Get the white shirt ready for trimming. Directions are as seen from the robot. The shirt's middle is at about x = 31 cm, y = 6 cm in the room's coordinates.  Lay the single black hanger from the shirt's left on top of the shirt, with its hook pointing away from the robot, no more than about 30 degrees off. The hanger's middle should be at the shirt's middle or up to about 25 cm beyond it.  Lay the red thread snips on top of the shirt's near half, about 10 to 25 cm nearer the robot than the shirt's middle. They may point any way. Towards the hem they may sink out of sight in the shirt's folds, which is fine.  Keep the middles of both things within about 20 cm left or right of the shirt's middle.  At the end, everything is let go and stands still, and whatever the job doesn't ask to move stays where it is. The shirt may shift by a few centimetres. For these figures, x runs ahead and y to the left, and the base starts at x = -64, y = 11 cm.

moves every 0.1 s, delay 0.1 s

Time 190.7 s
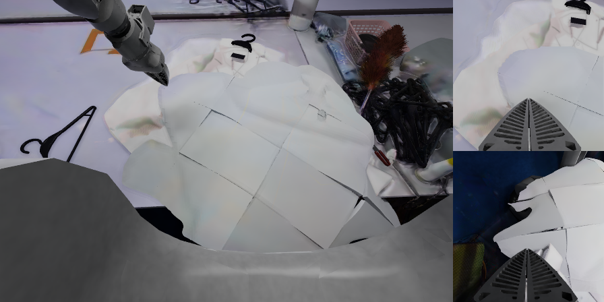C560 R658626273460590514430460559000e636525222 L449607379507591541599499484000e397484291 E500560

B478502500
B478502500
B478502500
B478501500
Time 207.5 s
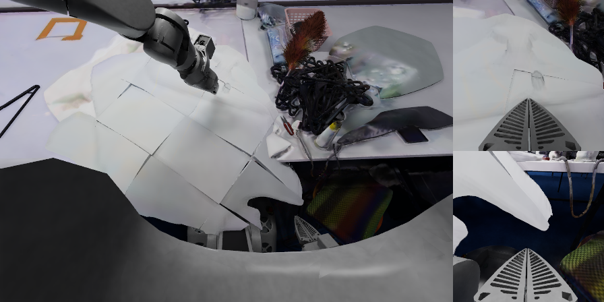C559 R570697286481556581597500523000e560575191 L487623390522584549591500459000e412496315 E500560

L497501501
L498501501
L498501501
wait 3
L500503500
L500505500
L500506500
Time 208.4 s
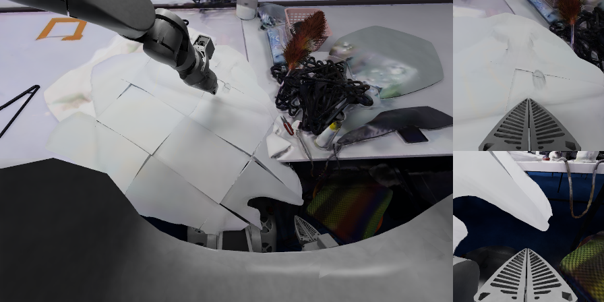C559 R570696286482556581597499523000e560575191 L486624390521584549591501459000e412496315 E500560

L501505501
L501505501
L502506501
L502506501
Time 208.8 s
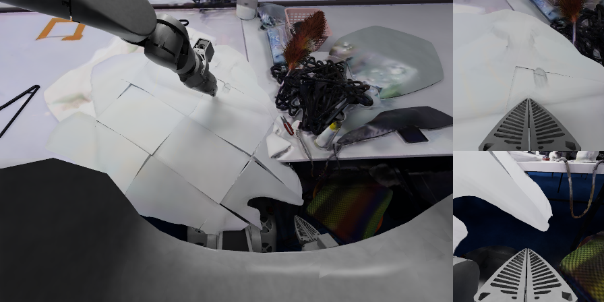C559 R570696286482556581597499523000e560575191 L486626390521585549591501459000e413497315 E500560

L502505500
L502505500
L503505501
L503506501
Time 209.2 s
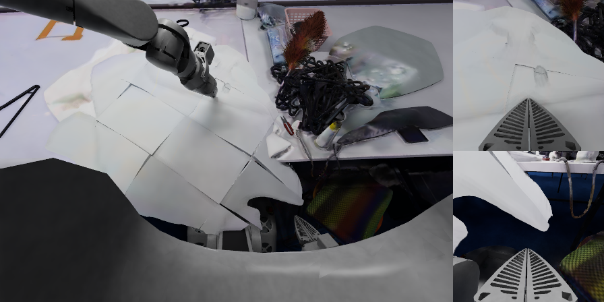C559 R570696286482556581597499523000e560575191 L486628390521585549591501459000e413498316 E500560

L502505501
L502505500
L502505500
L502506500
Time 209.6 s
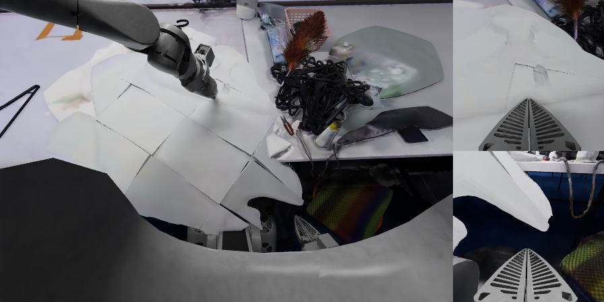C559 R570696286482556581597499523000e560575191 L486630390521585549591501459000e414500317 E500560

L502506501
L502506501
L502506500e498507501
L503506500e497507501
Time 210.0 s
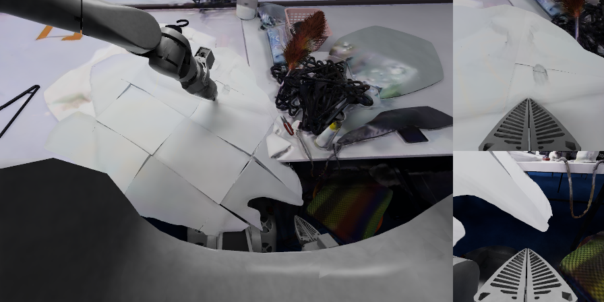C559 R570696286482556581597499523000e560575191 L486632390521584549591501459000e414501317 E500560

L501506499
L500506499
L500506500
L501506500
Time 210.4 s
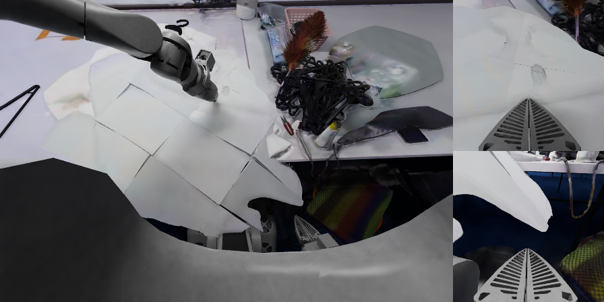C559 R570696286482556581597499523000e560575191 L486634390521584549591501459000e414503317 E500560

L500500500
L500500500
L500500499
hold
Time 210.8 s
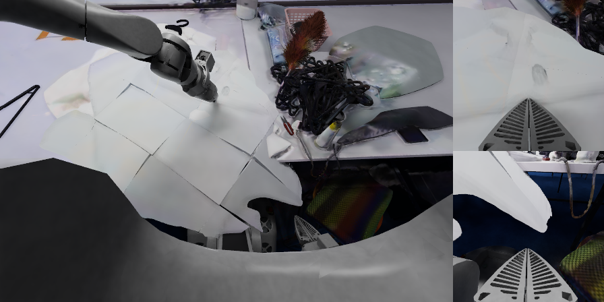C559 R570696286482556581597499523000e560575191 L486634390521584550591501459000e414503317 E500560

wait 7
R500502502
R500503504
R499504506
R499504507
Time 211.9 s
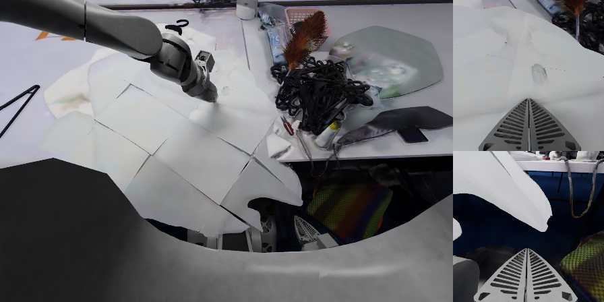C559 R570697287482556581597499523000e560576191 L486634390521584549591501459000e414503317 E500560

R499505507
R499505507
R499505508
R499504506
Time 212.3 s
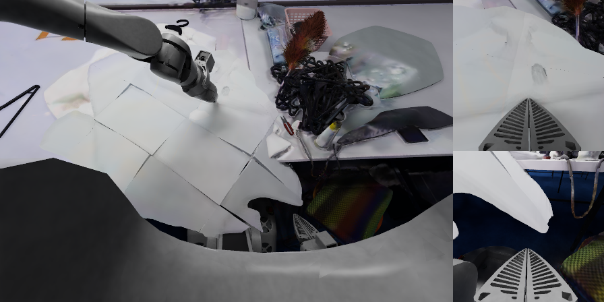C559 R570698289482556581597499523000e560577193 L486634390521584549591501459000e414503317 E500560

R499504505
R499505506
R499505507
R499505507
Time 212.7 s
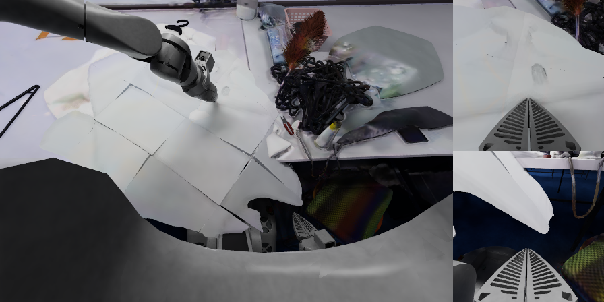C559 R569699290482556581597499523000e560578194 L486634390521584549591501459000e414503317 E500560

R499505507
R499506507
R499506507
R499505508
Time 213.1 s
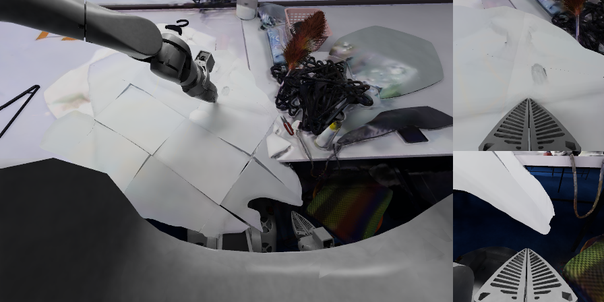C559 R569700292482556581597499523000e560579196 L486634390521584549591501459000e414503317 E500560

R499504507
R498504507
R498505507
R499505507
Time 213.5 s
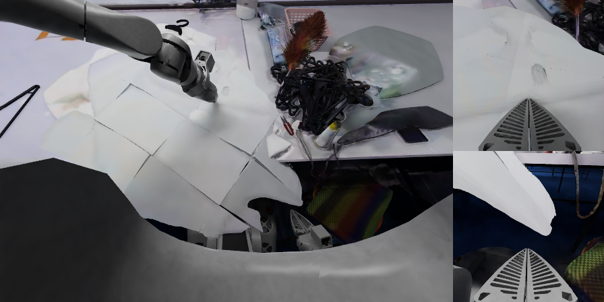C559 R568702294482556581597499523000e560580197 L486634390521584549591501459000e414503317 E500560

R499505507
R499504507
R499505508
R499505507
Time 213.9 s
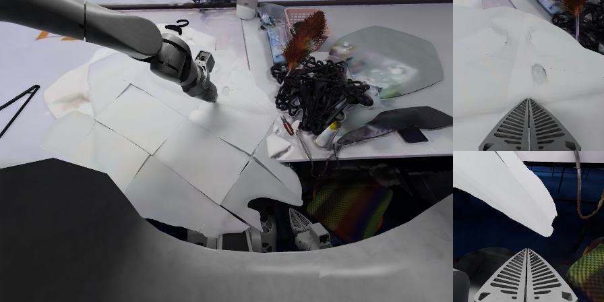C559 R568703295482556581597499523000e560582199 L486634390521584549591501459000e414503317 E500560

R498505507
R499505507
R499505507
R499505507
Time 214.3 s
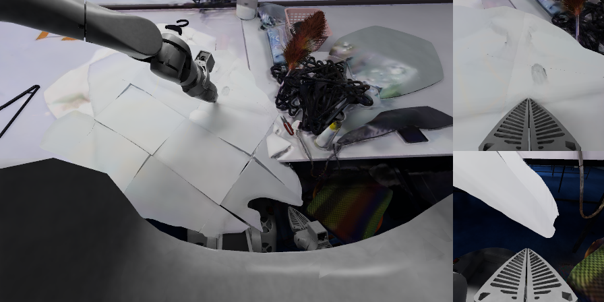C559 R568704297482556581597499523000e560583201 L486634390521584549591501459000e414503317 E500560

R499505507
R499504508
R499504508
R499505507
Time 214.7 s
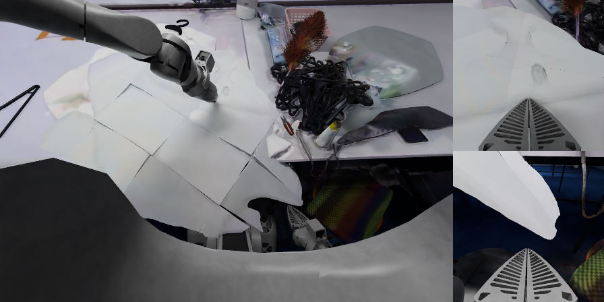C559 R567705299482556581597499523000e560584202 L486634390521584549591501459000e414503317 E500560

R498505507
R498504508
R499504507
R499505507
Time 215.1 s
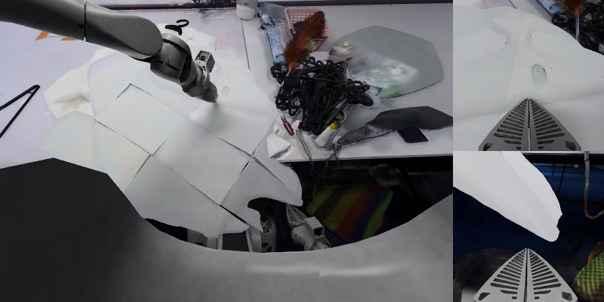C559 R567707301482556581597499523000e559585204 L486634390521584549591501459000e414503317 E500560

R499505507
R499504508
R499503508
R498503509
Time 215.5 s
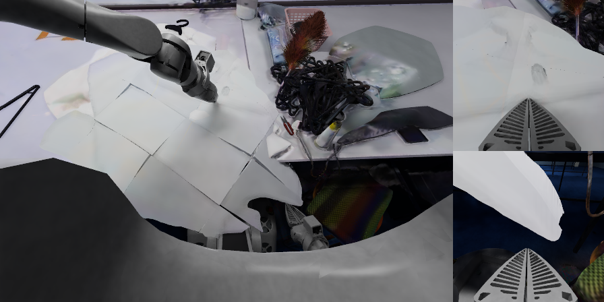C559 R566708302482556581597499522000e559586206 L486634390521584549591501459000e414503317 E500560

R498503509
R499503508
R499503508
R499503508
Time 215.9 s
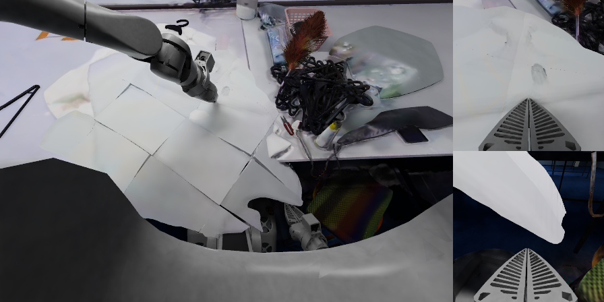C559 R566709304482556581597499522000e559587208 L486634390521584549591501459000e414503317 E500560

R499503508
R498503508
R498503509
R499503509
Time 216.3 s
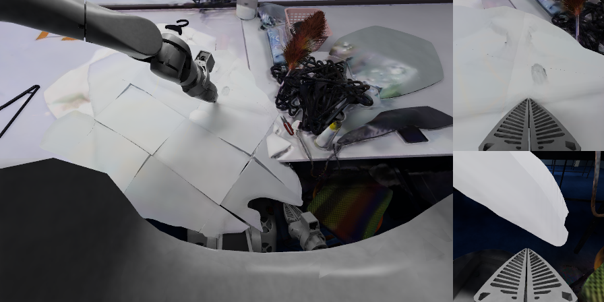C559 R566711306482556581597499523000e559588210 L486634390521584549591501459000e414503317 E500560

R499503508
R499503508
R498503509
R499503508
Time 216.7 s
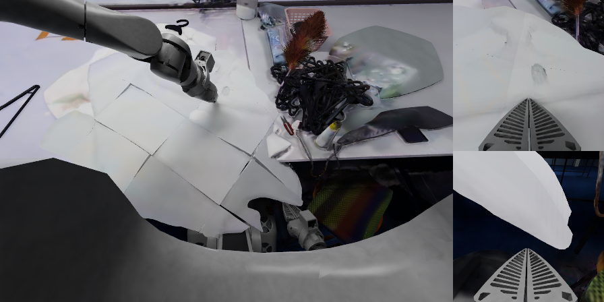C559 R565712308482556581597499523000e559589213 L486634390521584549591501459000e414503317 E500560

R499499506
R500496504
R500495501
R500498493
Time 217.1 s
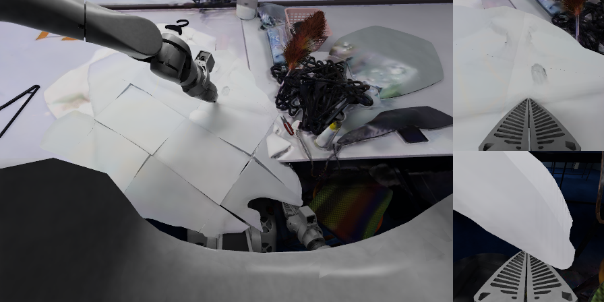C559 R565710312482555582597499523000e559590213 L486634390521584549591501459000e414503317 E500560

R500499490
R500500491
R500500500500500500500
R500500500
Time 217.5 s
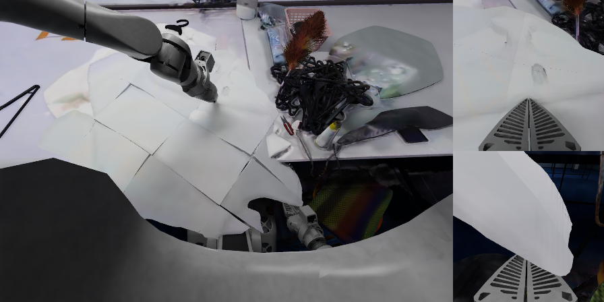C559 R565709311482555582597499523000e559588211 L486634390521584549591501459000e414503317 E500560

hold
hold
hold
hold
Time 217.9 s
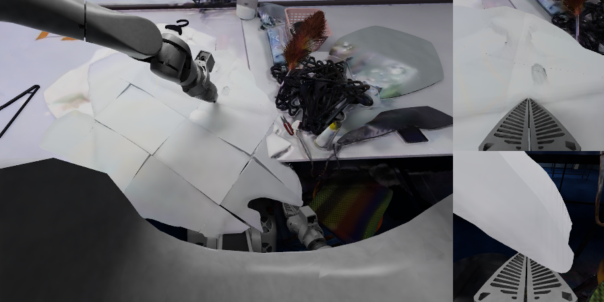C559 R565709311482555582597499523000e559588211 L486634390521584549591501459000e414503317 E500560

R500498500
R500496500498500501500
R500500500500500500500
R500500500500500500500
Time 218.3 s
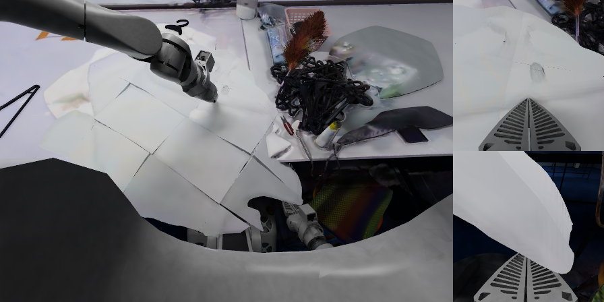C559 R564708312481556581597499523000e559588210 L486634390521584549591501459000e414503317 E500560

R501501502
R500499504
hold
hold
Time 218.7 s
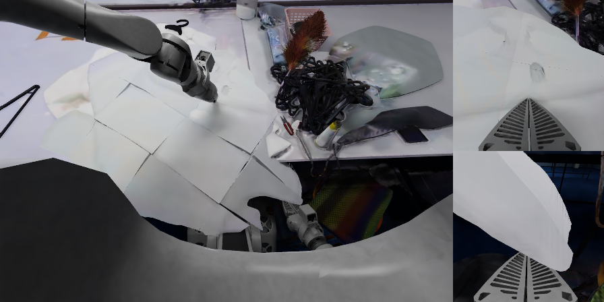C559 R565708312482556581597499523000e559588210 L486634390521584549591501459000e414503317 E500560

hold
hold
hold
hold
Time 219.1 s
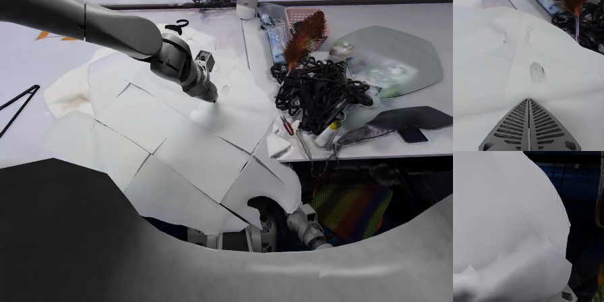C559 R565708312482555581597499523000e559588210 L486634390521584549591501459000e414503317 E500560

hold
hold
hold
hold
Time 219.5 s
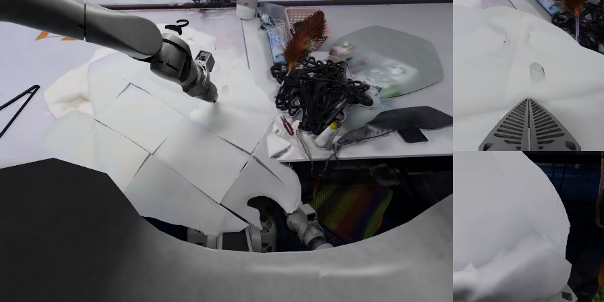C559 R564708312481555581597499523000e559588210 L486634390521584549591501459000e414503317 E500560

hold
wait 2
R501499499
R502497498501499501500
R503494497502498501500
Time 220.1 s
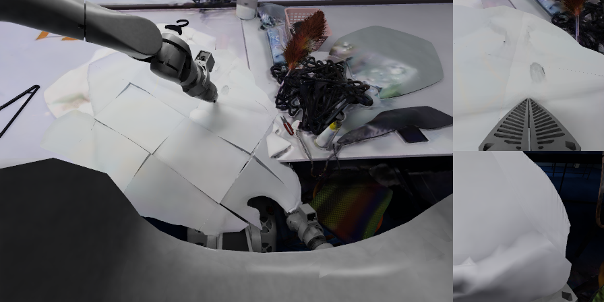C559 R564708312481555581597500523000e559588210 L486634390521584549591501459000e414503317 E500560

R504494497
R506496498501499500500
R505496497
R506495497501499500500
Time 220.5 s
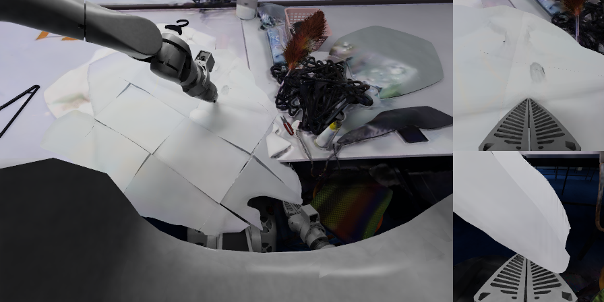C559 R564706312478553582597500526000e560588210 L486634390521584549591501459000e414503317 E500560

R505496495
R507496494501499500500
R506496494
R506497494501499500500
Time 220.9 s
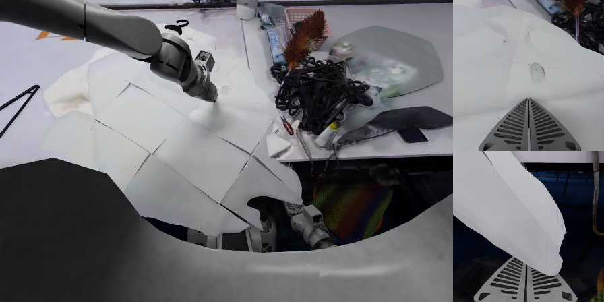C559 R565704312477552582596500527000e561588209 L486634390521584549591501459000e414503317 E500560

R505497495
R506497495501499500500
R506495496
R506496495
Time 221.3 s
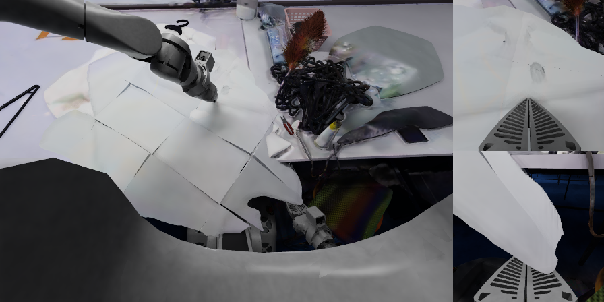C559 R566702311475550583596500529000e563588209 L486634390521584549591501459000e414503317 E500560

R505496495501500500500
R506496495
R506496496501499500500
R505495496
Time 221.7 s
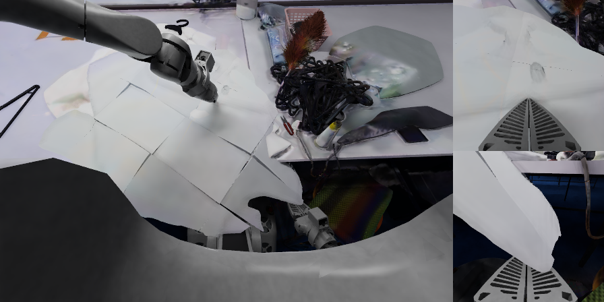C559 R567700310474549583595500530000e563587208 L486634390521584549591501459000e414503317 E500560

R506495496501499500500
R505497496
R505496497
R505495497501500500500
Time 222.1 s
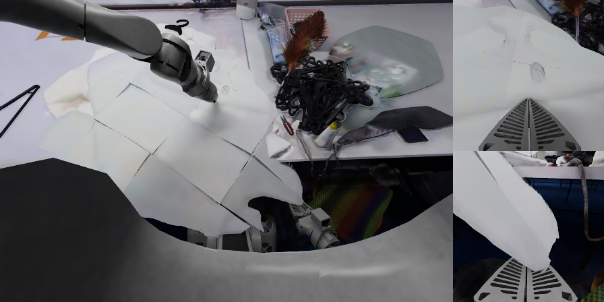C559 R568698309472548583595500531000e564587208 L486634390521584549591501459000e414503317 E500560

R505494497
R505494497502500500500
R505494497
R505496498501499500500
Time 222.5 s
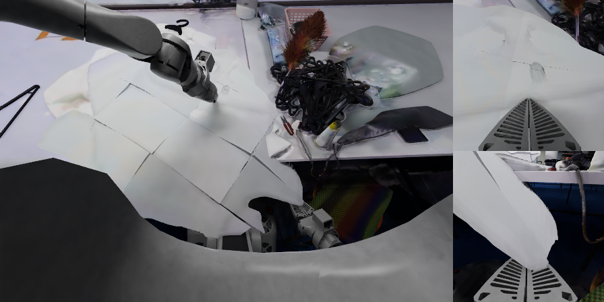C559 R568696309471547584595500532000e565586207 L486634390521584549591501459000e414503317 E500560

R505495499
R506494499501500500500
R506493498502500500500
R506493498
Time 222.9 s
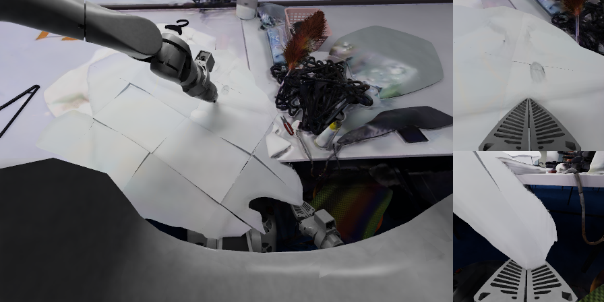C559 R568695308470546584594501534000e566586206 L486634390521584549591501459000e414503317 E500560

R500500500500500500500
R500500500
hold
R501498500
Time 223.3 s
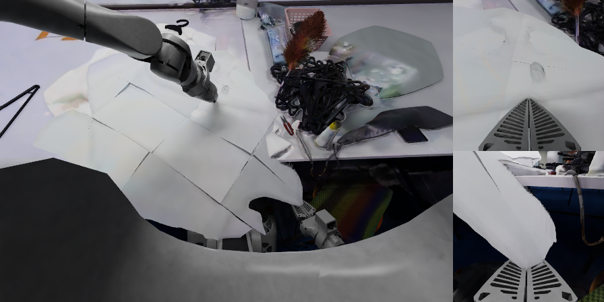C559 R568695308469545584594501534000e566586206 L486634390521584549591501459000e414503317 E500560

hold
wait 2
R502498498
R504497496
R505496495
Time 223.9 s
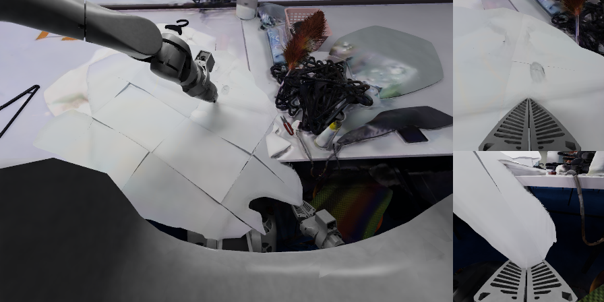C559 R568694308469545584594501534000e566586206 L486634390521584549591501459000e414503317 E500560

R505497495
R506497495
R507497494
R507497494
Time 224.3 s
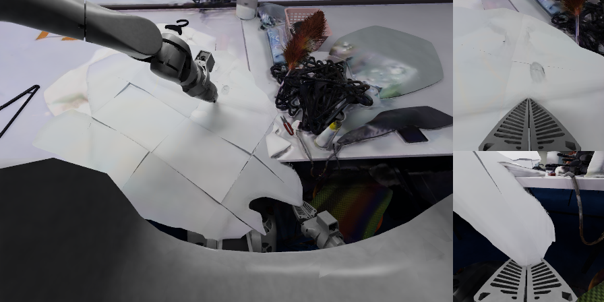C559 R569694307469545584594501534000e566585205 L486634390521584549591501459000e414503317 E500560

R507497494
R506498495
R506498495
R506498494
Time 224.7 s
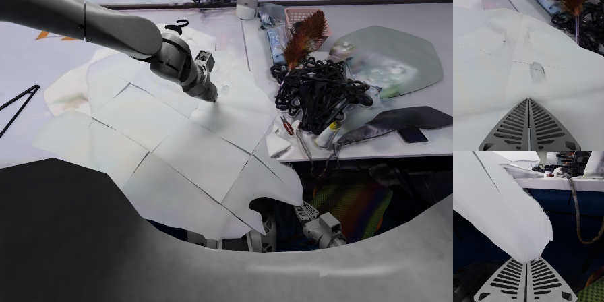C559 R570693305469545584594501534000e567585204 L486634390521584549591501459000e414503317 E500560

R507498493
R508498493
R506499494
R505500495
